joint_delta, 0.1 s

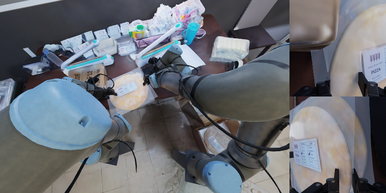R joints -54 -121 -105 -40 131 8, 466 109 51, -32 55 -77, 37 -67 -64, 24. L joints -35 -81 -147 -56 65 28, 341 327 44, 25 -43 -87, 43 -76 49, 49. Camera 81 -6 749, 38 14 -92, 17 -98 -8

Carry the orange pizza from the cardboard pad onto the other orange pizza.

R501495504503505499476 L497493499507495498499
